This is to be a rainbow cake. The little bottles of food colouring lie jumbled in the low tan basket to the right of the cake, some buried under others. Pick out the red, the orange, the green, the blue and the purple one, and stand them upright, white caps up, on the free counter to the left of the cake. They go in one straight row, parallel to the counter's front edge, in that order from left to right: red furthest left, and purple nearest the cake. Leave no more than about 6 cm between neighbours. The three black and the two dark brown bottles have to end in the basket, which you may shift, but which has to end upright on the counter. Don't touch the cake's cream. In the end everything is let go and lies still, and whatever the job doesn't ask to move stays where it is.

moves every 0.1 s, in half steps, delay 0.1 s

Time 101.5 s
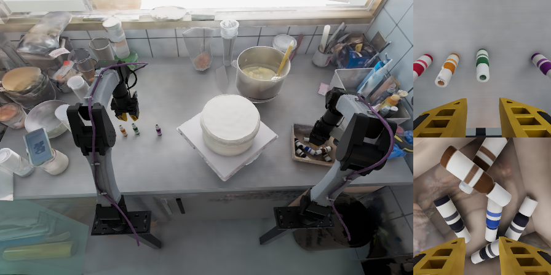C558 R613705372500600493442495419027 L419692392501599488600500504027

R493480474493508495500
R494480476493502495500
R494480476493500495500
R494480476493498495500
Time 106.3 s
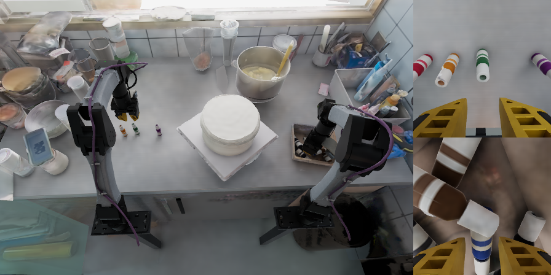C558 R611716368503600494437497423027 L419692392501599488600500504026

R501508498
R501504498
hold
hold
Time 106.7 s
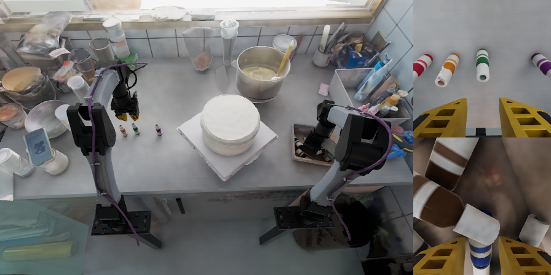C558 R611718368502600494437497423027 L419692392501599488600500504026

hold
R503500499500500500480
R503500499500500500480
R503500499500500500489
R502500501500500500489
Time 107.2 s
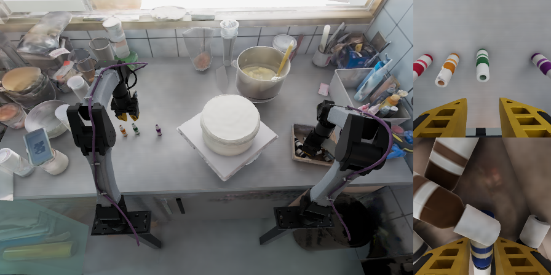C558 R611718368502600494437497423018 L419692392501599488600500504026

R502500501500500500489
R502496501498500499490
R502492501496500500490
R502478505
R503464508493500502490
R503442510493500502490
R500426506492500503490
R491408490491498505490
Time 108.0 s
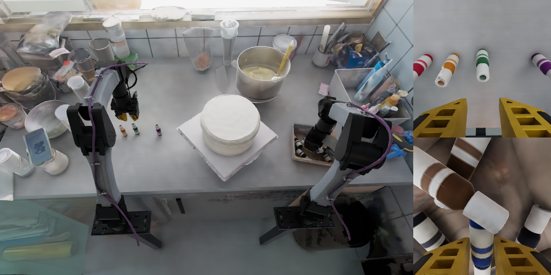C558 R611713371502600494437497423018 L419692392501599488600500504026

R484392474491494505490
R470372456495490507490
R459352445502486507490
R451356438506484507490
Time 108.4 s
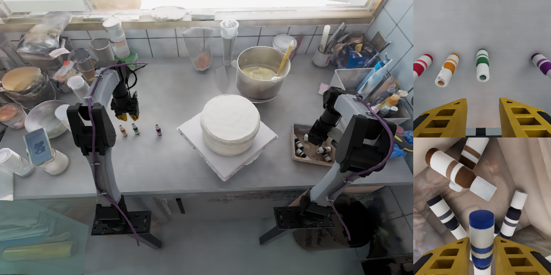C558 R610700370501600493437495422018 L419692392501599488600500504026

R446372434505482504490
R456408442503486503490
R467432457502488501490
R481454471502494501490
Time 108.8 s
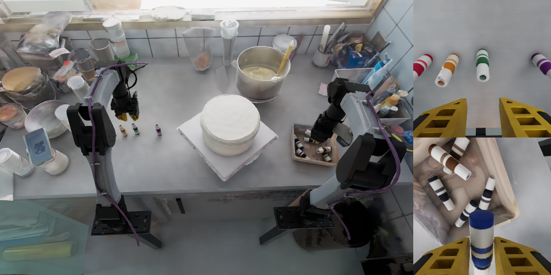C558 R604684364500600499443499418018 L419692392501599488600500504026

R489466483
R492470488
R493472491
R495472491
